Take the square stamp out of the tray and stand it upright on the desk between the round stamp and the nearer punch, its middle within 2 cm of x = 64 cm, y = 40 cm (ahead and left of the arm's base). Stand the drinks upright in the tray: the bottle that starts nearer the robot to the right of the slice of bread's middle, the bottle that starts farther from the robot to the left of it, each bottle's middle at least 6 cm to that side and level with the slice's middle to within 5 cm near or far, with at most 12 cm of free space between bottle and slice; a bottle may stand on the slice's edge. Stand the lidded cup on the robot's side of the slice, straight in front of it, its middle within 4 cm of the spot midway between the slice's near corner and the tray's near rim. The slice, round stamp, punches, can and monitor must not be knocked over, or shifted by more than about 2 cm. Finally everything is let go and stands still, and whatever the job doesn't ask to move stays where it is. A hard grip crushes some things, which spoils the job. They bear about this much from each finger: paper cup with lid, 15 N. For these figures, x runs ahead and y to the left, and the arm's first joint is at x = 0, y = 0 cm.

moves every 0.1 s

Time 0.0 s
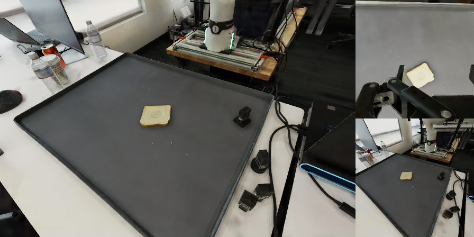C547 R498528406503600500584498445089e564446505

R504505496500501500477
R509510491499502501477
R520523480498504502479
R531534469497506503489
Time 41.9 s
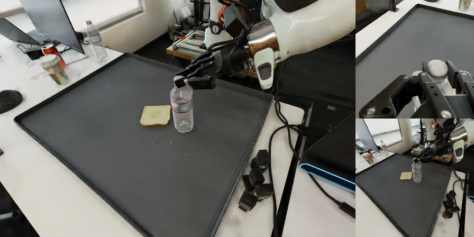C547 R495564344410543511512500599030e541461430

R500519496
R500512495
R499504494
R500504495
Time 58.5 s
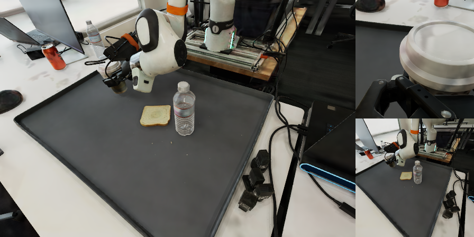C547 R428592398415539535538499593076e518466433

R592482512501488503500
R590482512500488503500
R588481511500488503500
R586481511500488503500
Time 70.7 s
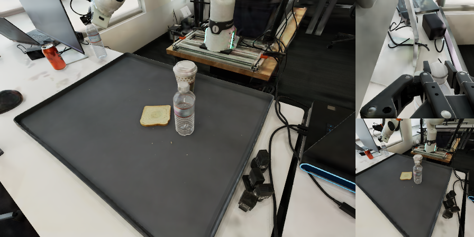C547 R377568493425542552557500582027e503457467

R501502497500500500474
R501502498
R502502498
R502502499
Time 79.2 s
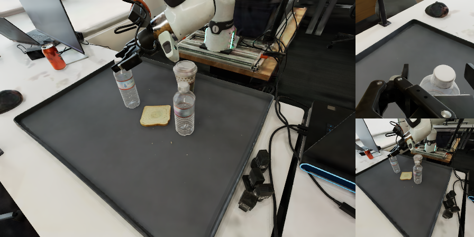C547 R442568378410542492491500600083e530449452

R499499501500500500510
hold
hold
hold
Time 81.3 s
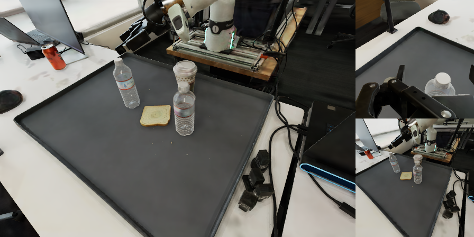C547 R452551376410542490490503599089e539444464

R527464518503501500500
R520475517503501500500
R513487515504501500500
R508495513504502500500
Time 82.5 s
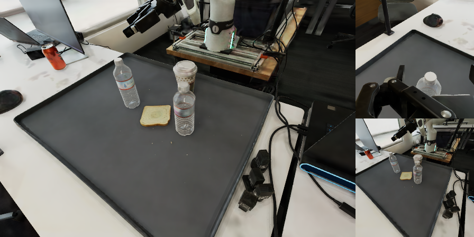C547 R458543380410542492491500600089e545442474

hold
hold
hold
hold
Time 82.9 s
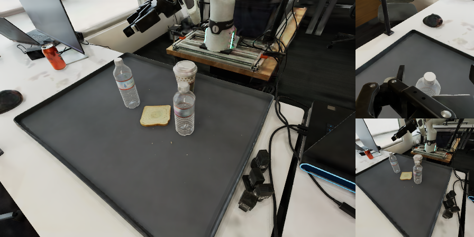C547 R458543380410542492491500600089e545442474

hold
hold
hold
hold
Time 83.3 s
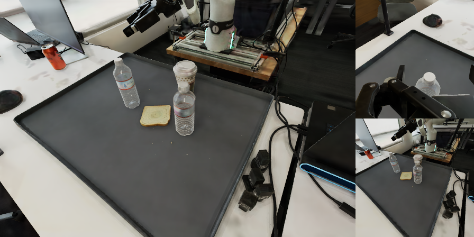C547 R458543380410542492491500600089e545442474

hold
hold
hold
hold
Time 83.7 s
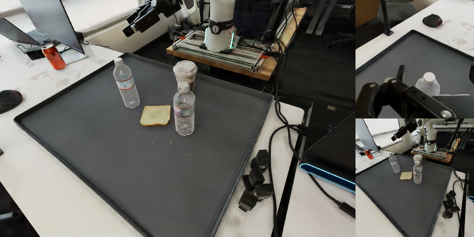C547 R458543380410542492491500600089e545442474

done
